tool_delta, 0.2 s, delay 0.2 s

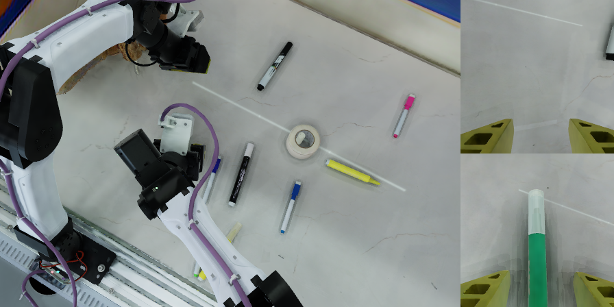R -103 734 229, 9 76 64, 99 -1 -13, 48. L -77 690 396, 47 88 1, 83 -44 -33, 39. Camera 758, 0 96 28, 100 0 0

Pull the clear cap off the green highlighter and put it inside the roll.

R490496508502497497501 L500500500500500500501
